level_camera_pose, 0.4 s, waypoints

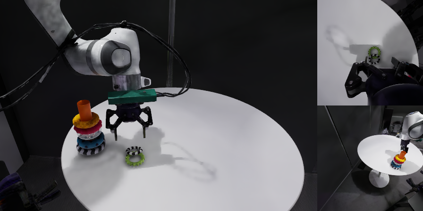R -92 439 572, 3 97 -25, -98 -2 -18, 88. Camera 520, 0 48 88, 100 -1 0
R477610393503597475402498482088

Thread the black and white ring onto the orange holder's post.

R479626398505596472402500482088
